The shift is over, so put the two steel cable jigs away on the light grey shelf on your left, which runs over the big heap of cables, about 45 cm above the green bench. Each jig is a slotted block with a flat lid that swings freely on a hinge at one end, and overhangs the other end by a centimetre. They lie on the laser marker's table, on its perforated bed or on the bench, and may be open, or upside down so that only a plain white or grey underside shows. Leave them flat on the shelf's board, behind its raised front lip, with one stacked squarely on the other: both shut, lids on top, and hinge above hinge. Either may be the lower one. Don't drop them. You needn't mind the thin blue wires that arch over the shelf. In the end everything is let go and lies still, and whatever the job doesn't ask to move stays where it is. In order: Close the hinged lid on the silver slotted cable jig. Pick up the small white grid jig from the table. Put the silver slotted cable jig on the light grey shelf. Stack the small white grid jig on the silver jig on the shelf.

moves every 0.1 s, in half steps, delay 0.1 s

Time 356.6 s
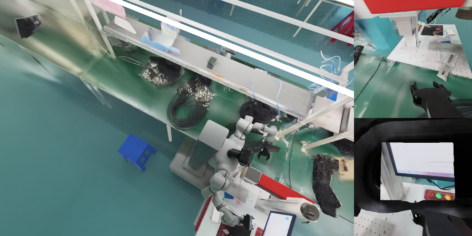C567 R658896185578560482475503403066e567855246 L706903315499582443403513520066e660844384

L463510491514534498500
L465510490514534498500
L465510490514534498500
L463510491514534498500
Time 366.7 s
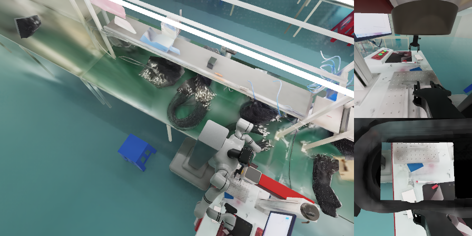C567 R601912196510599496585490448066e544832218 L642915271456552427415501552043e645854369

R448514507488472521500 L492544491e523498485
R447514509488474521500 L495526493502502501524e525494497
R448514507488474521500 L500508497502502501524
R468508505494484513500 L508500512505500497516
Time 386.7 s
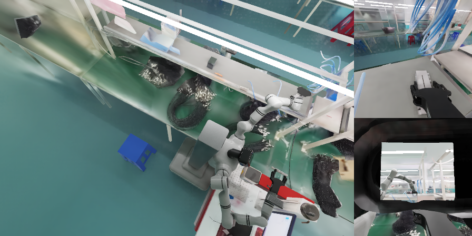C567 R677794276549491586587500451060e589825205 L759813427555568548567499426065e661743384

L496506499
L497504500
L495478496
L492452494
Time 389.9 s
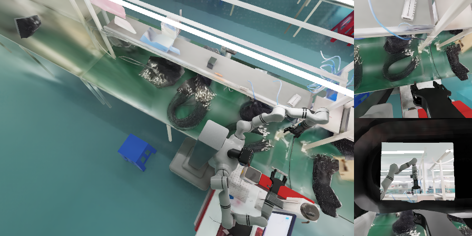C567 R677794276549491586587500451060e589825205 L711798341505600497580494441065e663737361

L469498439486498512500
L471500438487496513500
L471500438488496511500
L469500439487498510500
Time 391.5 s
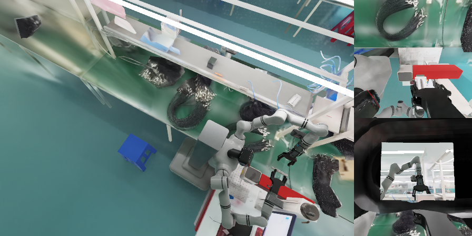C567 R677794276549491586587500451060e589825205 L686795291476587458587500450065e665738355

L487516474499498502500
L486514476
L489508481
L493508484499500502500
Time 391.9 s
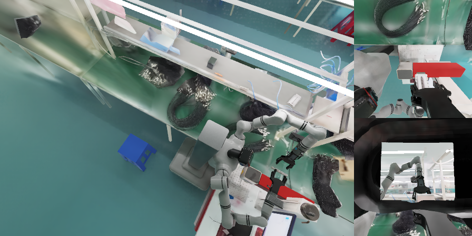C567 R677794276549491586587500451060e589825205 L683798286475587457587500451065e664738354

L495504491
L496506492
L493506489
L492506488
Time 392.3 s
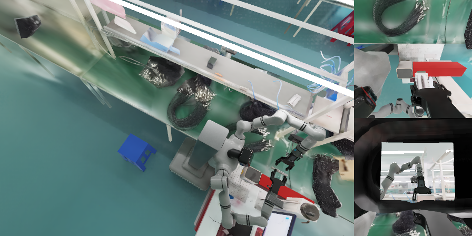C567 R677794276549491586587500451060e589825205 L682799284475586456587501451065e664738353

L493506487
L493506489
L495504493
hold
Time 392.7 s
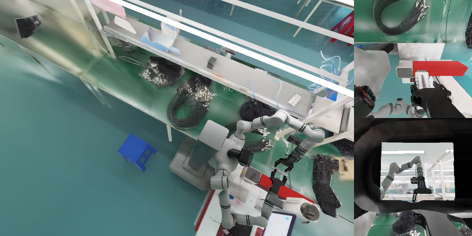C567 R677794276549491586587500451060e589825205 L681800282475586456587501451065e663738353

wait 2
L498502496
L495502496
L494504495
L493504492
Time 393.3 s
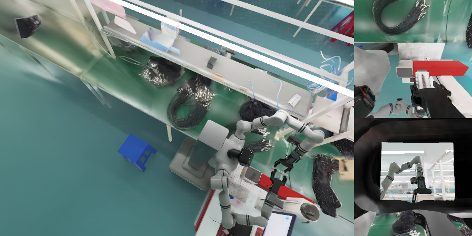C567 R677794276549491586587500451060e589825205 L680800281475586456587501451065e663738353

L495504491
L493504489
L493504489
L493504489
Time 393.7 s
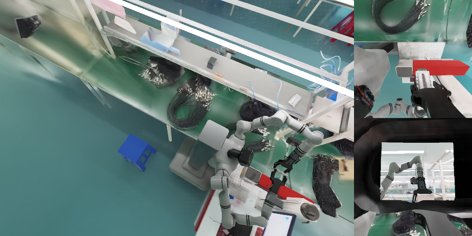C567 R677794276549491586587500451060e589825205 L679801279475586456587501451065e663737352

L493506489
L493506489
L496504492
hold
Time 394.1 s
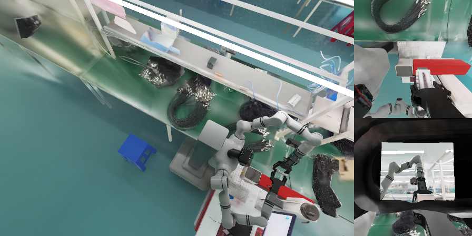C567 R677794276549491586587500451060e589825205 L678802277475586456587501451065e662737351

hold
hold
hold
L500500500500500500460
L500500500500500500460
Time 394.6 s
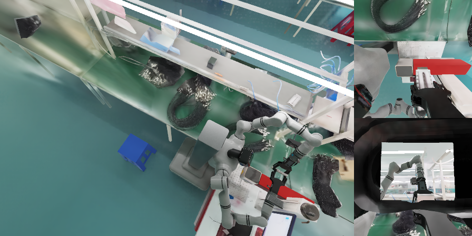C567 R677794276549491586587500450060e589825205 L678802277475586456587501451063e662737351

L502500501498500499460
L502500501498500499460
L503498500500500500460
L503498500
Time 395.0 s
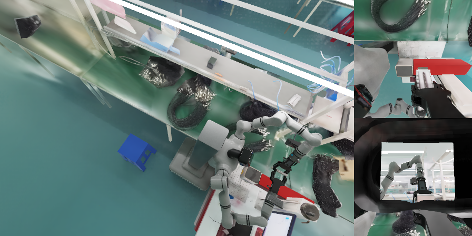C567 R677794276549491586587500451060e589825205 L678802277475586456587501451060e662737351

hold
hold
hold
R498500499500500500514
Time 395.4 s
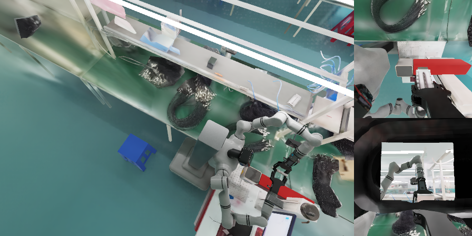C567 R677794276549490586587500450060e589825205 L678802277474586456587501451060e663737351

R498500499500500500507
R500500500498500499506
R500514503 L495496496
R500512503 L495496496
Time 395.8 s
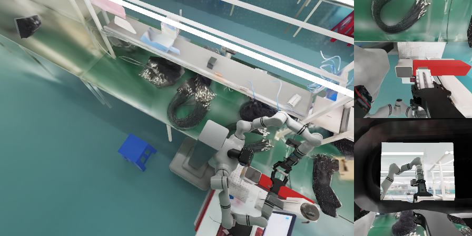C567 R677792275549489586587500450065e589825205 L679803278475587457587501451060e663737351

R500508500 L495496496
R500504500 L497496497
R491504482 L511486522
R482506465 L525478546
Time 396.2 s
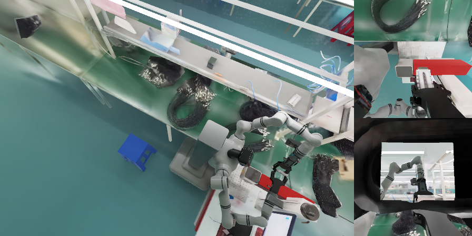C567 R677793275549490587587500451065e589825205 L678802278474586456587501451060e663737351

R478504454 L536482560504500495490
R477504456 L537490563508502493490
R477504456 L532494562509504492490
R475504457 L533498565512502492490
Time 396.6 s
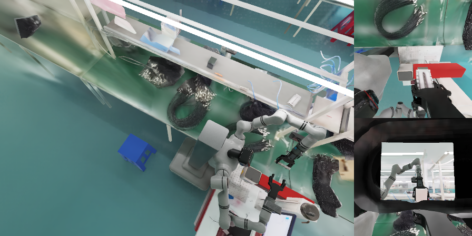C567 R672794267549490587587500451065e585825203 L684798289476588459586499449060e664738354

R487502474 L533498565513502490490
R496500492 L533500565513504490490
L533500565513504490490
L534500566513504490490
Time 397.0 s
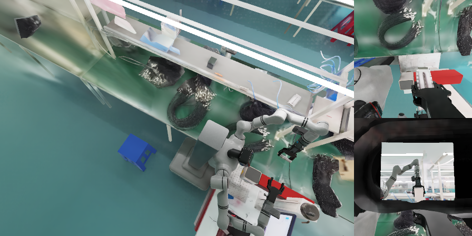C567 R670795263549491586587500450065e582824203 L690797302482593468584497446060e665738356

L533498565512504492490
L531498566512502492490
L532500569513502490490
L532500569513502490490
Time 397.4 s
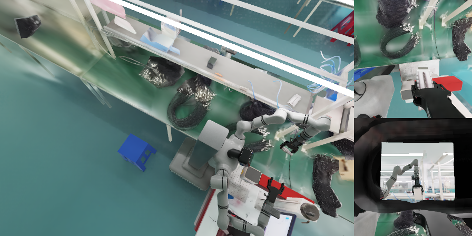C567 R670795263549491586587500450065e582824203 L698797316488597477581496442060e665739357

L531500566513502490490
L531500566515502491490
L532502569515502491490
L530504571515502491490
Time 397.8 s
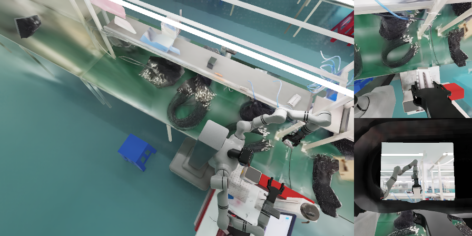C567 R670795263549490586587500450065e582824203 L704796327494599484579495439060e666739358

L529502569513500490490
L530500568514500488490
L530500568516502490490
L530502568515502491490
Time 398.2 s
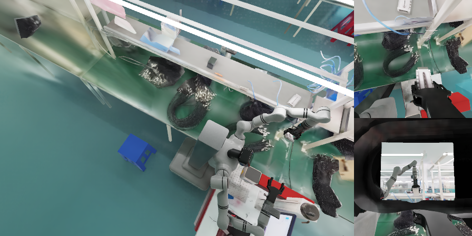C567 R670795263549490586587500450065e582824203 L710796340502600493577495436060e665739361

L530504571514502488490
L530504571514500488490
L530500568514502488490e490496512
L530502568516502490490
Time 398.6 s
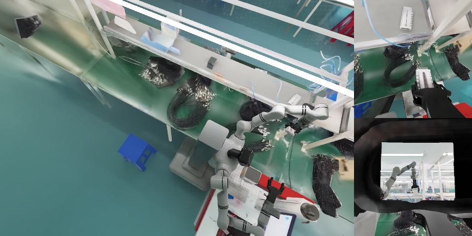C567 R670795263549490586587500450065e582824203 L716797354509600502575495434060e664738365

L528502567516502490490
L530502568514502488490
L530502571514502488490
L530502571514502488490
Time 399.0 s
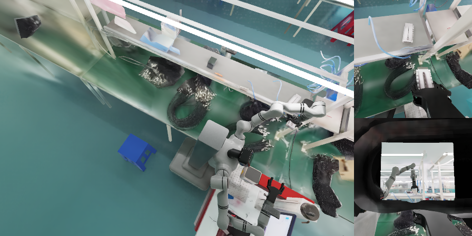C567 R670795263549490586587500450065e582824203 L722797366517598511573495432060e661738369

L530504571517502488490
L530504571517502488490
L529502569516502487490
L529502572516500487490
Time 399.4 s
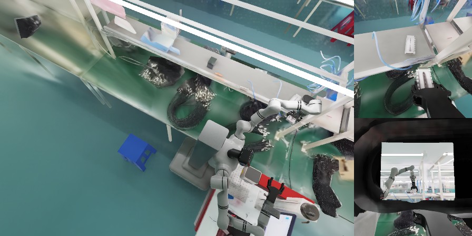C567 R670795263549490586587500450065e582824203 L729799381526594521571497429060e659738376

L530502571516502487490
L532502569516502487490
L532502569516502487490
L532502572516502487490
